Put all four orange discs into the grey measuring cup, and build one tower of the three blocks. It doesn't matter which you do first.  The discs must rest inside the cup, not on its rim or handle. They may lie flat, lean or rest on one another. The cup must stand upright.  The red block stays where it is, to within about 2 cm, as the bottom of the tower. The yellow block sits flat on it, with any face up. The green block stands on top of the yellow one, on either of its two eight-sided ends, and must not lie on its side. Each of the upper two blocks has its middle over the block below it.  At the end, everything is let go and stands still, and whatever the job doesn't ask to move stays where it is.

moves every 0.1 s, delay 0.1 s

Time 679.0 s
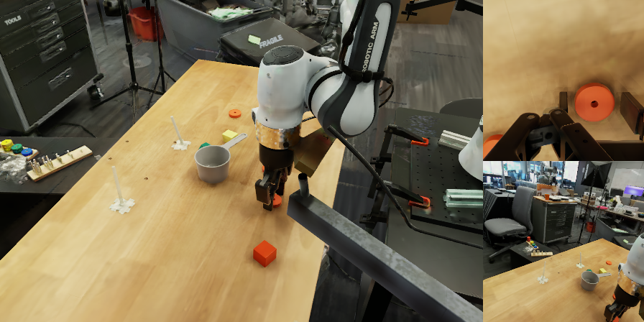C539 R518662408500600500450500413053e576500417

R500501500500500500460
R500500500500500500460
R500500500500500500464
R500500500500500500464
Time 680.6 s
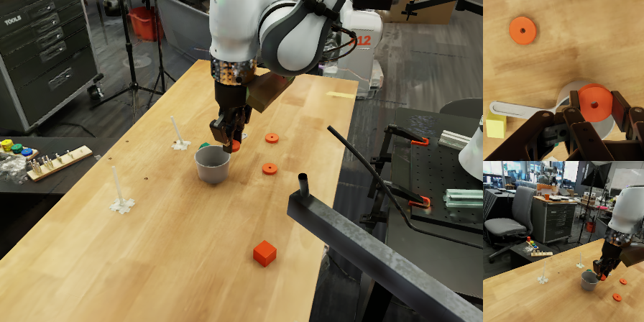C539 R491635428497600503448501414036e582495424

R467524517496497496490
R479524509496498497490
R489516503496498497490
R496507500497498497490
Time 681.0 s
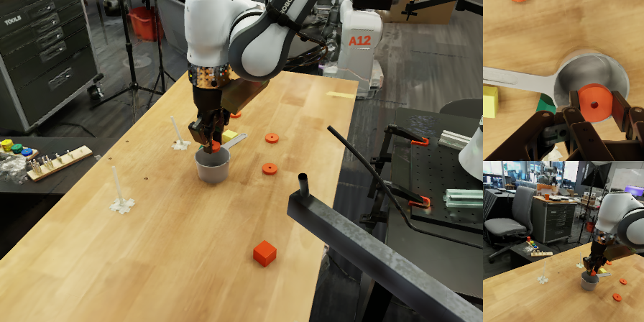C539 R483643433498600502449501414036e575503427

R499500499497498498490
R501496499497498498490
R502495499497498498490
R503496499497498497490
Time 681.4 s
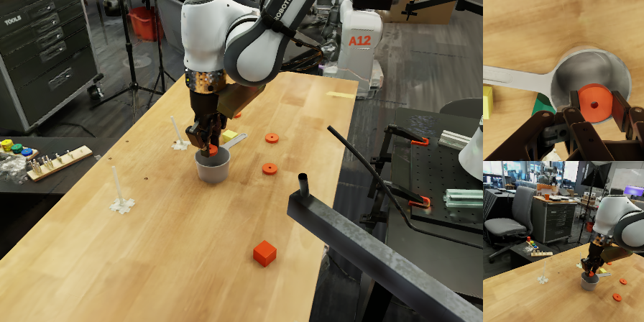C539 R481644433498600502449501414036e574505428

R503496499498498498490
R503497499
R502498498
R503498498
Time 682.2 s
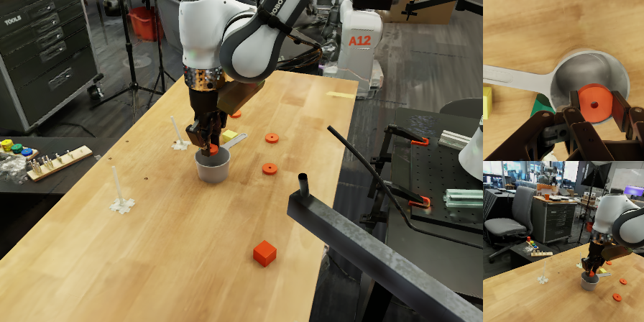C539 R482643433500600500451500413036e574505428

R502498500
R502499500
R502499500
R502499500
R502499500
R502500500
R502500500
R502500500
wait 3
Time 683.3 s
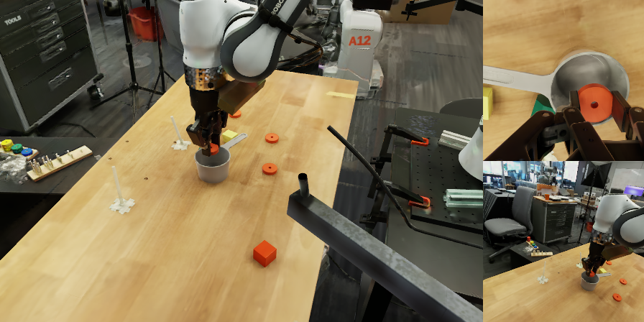C539 R482643433500600500451500413036e574504428

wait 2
R500509500
R501518500
R501528500
R499537501
R495537502
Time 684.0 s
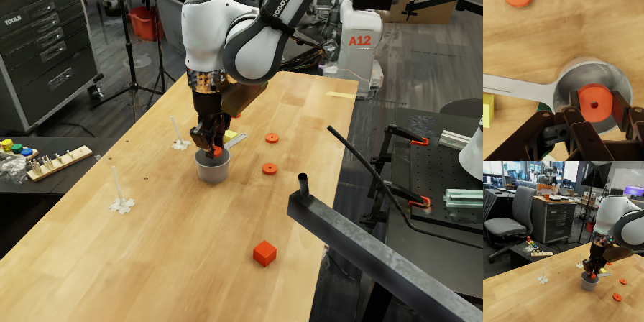C539 R485646432502600499451500413036e574505428

R493535502
R490526502
R488517502
R487511502
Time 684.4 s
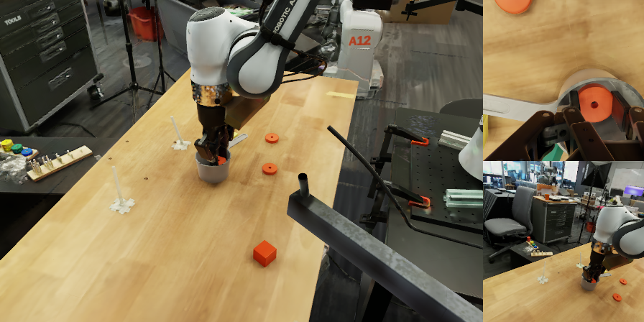C539 R486653432502600498450500413036e572508429

R486509503
R486509503
R487509503
R488509502
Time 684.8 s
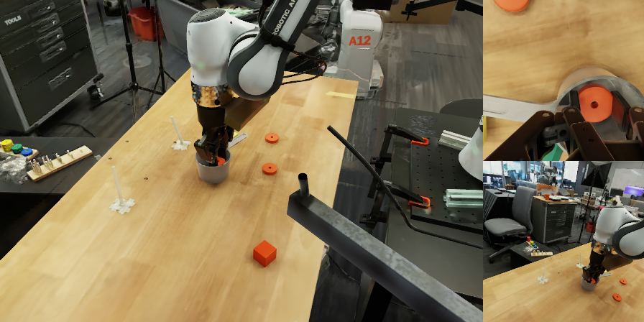C539 R485653432501600499450499413036e571509429

R491508501
R495505500
R497502500
hold
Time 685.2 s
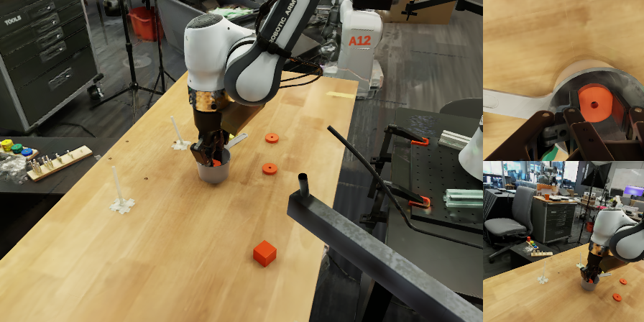C539 R483656432500600500451500413036e569511428

R501498501
R502498501
R502498500
R502498500
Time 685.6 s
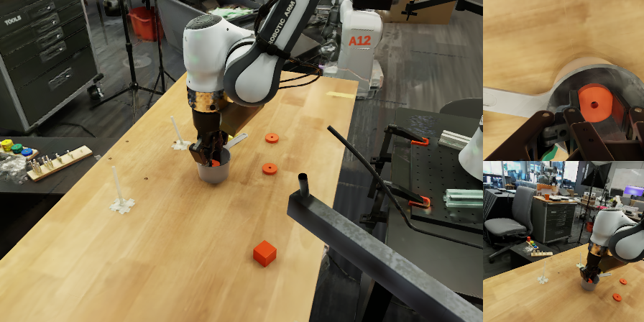C539 R482656433500600500450500413036e569512428

R502498500
R502498500
R502498500
R502498500
R502498500499500499514
R502498500499500499505
R502489500499500499505
R502481500
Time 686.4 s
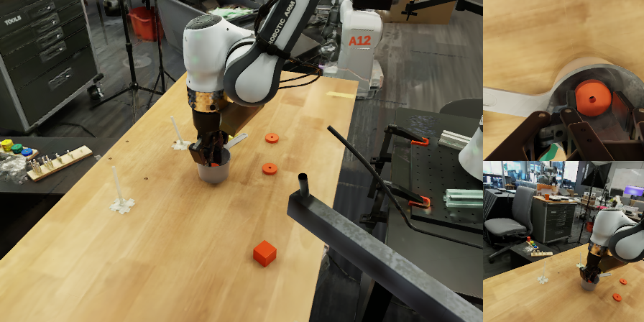C539 R482655433500600500450500413041e570511428

R503467500
R505455499
R517456499
R530460498
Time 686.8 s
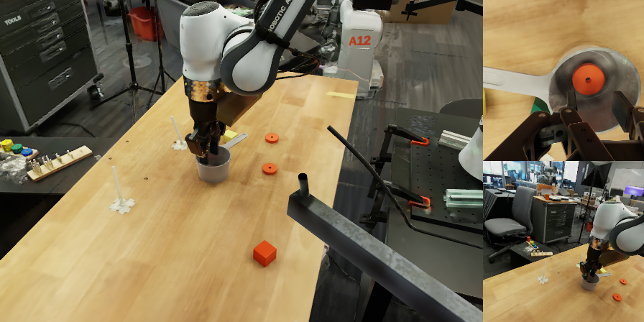C539 R480646434499600502450501413041e573506428

R555476499
R574488501498499498500
R584500502497499499500
R585505503
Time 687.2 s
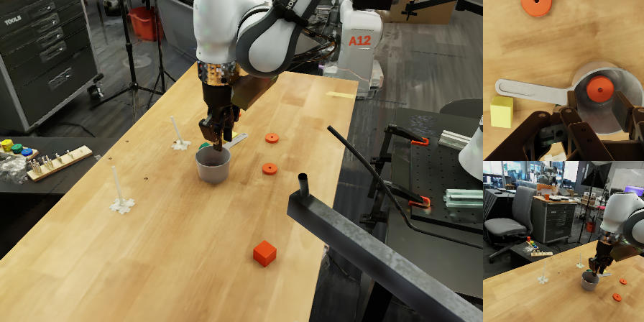C539 R495641435501600502449502414041e580498428

R575510502498498501500
R563512502
R543512501
R527511501499498502500
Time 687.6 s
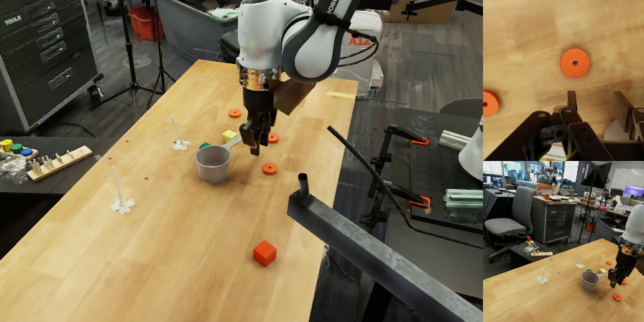C539 R514646436502600500448501414041e586493428

R513506501499497502500
R506502502500497502500
R502499502500497502500
R501499502500497502500
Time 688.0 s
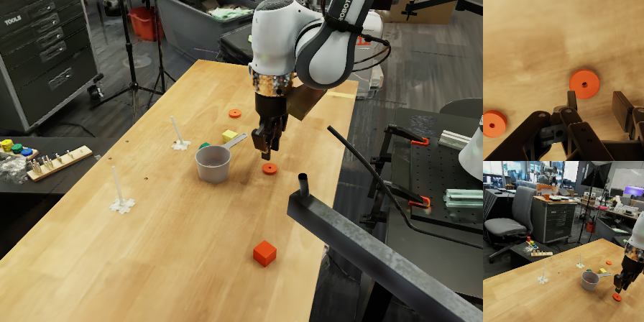C539 R517648436501600500448501414041e586493428

R501499502500497501500
R501499502500497501500
R501499502
R501498502
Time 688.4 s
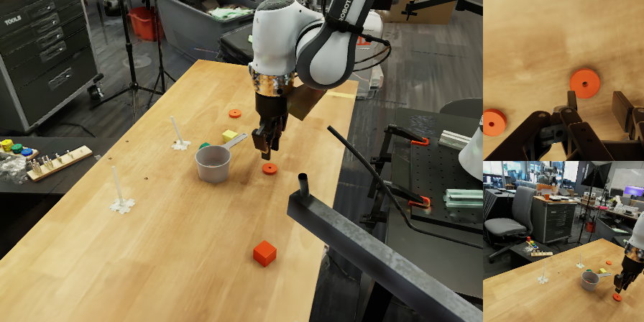C539 R517648436501600500450500413041e586492428

R501498501
R501498501
hold
hold
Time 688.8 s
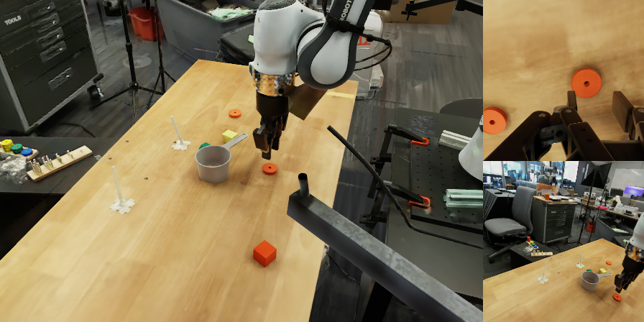C539 R518648437500600500451500413041e587492428

hold
hold
hold
R500510499499500500515
R500520499499500500515
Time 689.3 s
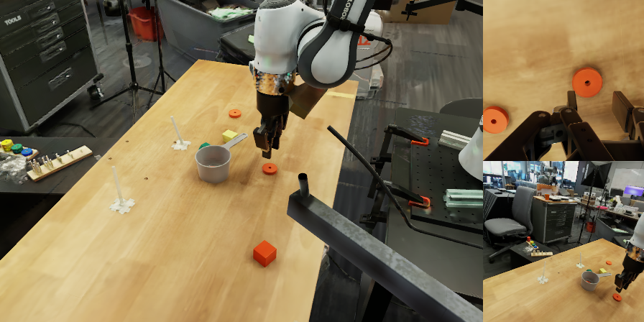C539 R518648437500600500451500413044e586493429

R500532499500500500512
R499542499
R498543500
R496539499
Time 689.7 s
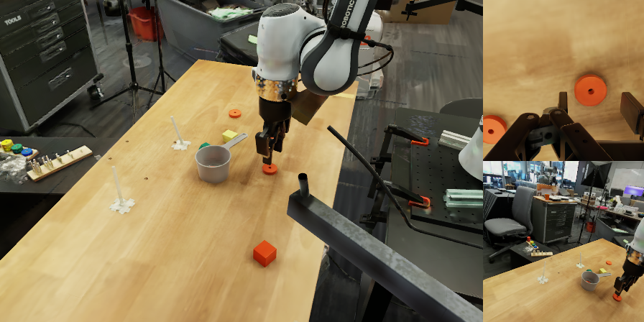C539 R520654437500600499451499413056e584495429

R492528499
R489519500
R489512501
R489510501
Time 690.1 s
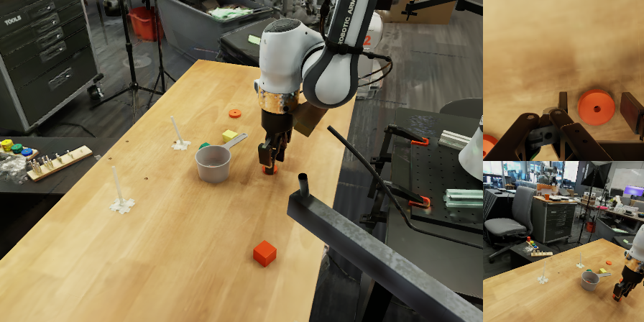C539 R520659436500600499451499413056e580499430

R491509501
R491510500
R493509499
R495508499
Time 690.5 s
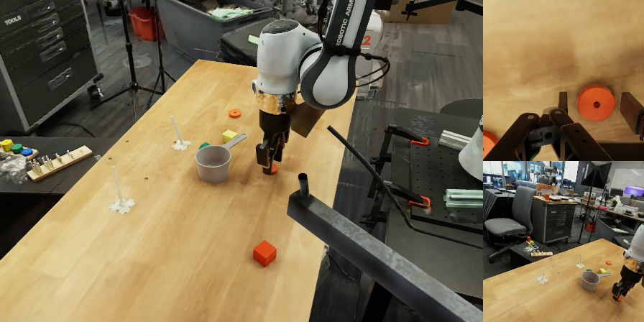C539 R519660437500600500452500412056e579500430

R497505500
R499502501
hold
R501498501
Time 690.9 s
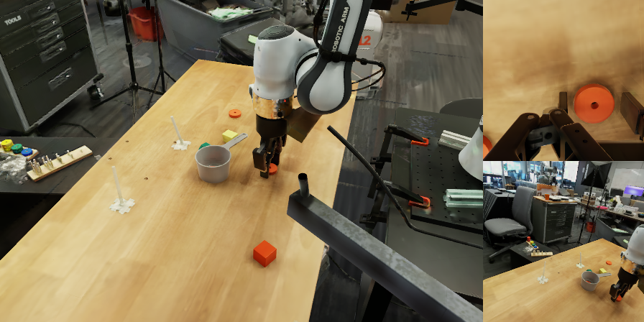C539 R518662437500600500451500413056e577502430

R501497500
R501497499
R501497499
R501497499
R501497499
R501497499
R501497499
R501497499499500500460
R502497499499500500460
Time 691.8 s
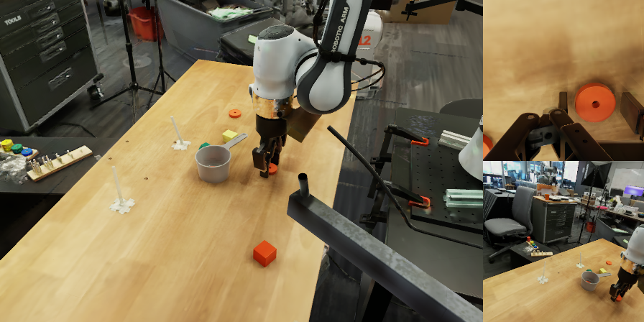C539 R517662437500600500451500413053e577502430

R502498499499500500460
R503498499499500500460
R503499499499500500464
R504499500499501500464
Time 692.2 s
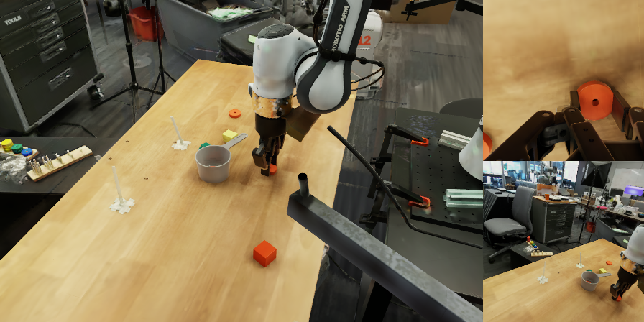C539 R517662436500600500451500413036e578501430

R503489500500500500464
R502478500
R495455499
R491435498
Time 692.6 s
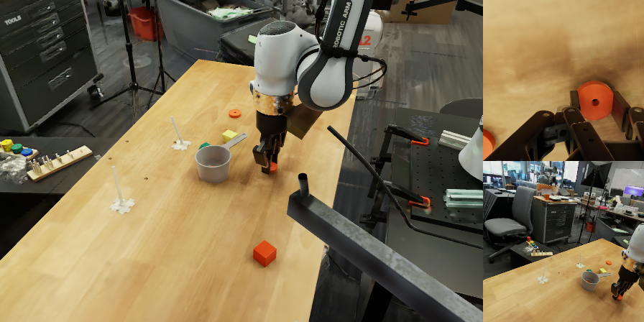C539 R517658437499600500450499413036e581498429

R474431496
R460433495
R440456492
R423479490
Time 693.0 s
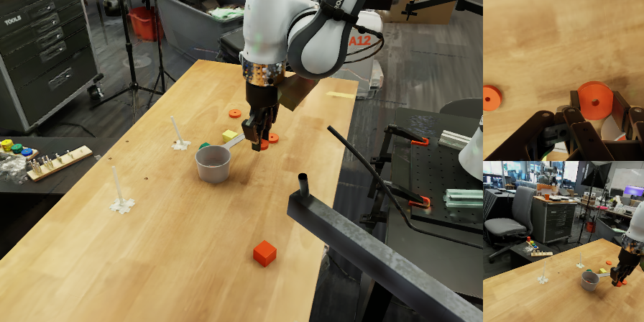C539 R507637436498600502450500414036e587491427

R422505489498499498490
R426525489498499497490
R444538490497500497490
R460543492498500497490
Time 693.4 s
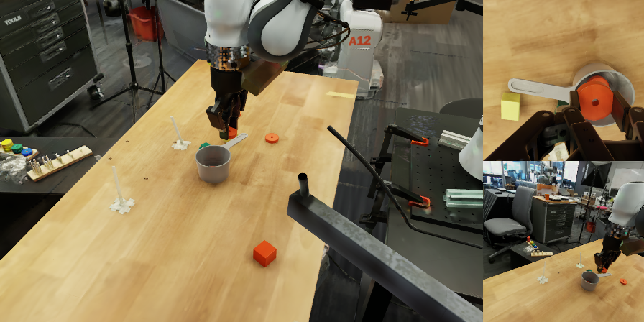C539 R489635434498600501451500413036e583495427

R475535495498501497490
R483525497
R487515498
R490509498
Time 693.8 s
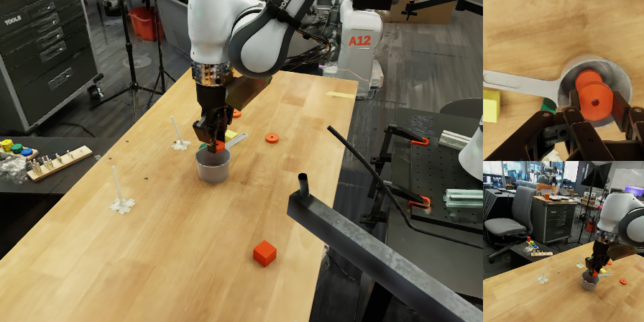C539 R485642433499600499451499413036e577502428

R492508497
R493508497
R493509497
R495508498
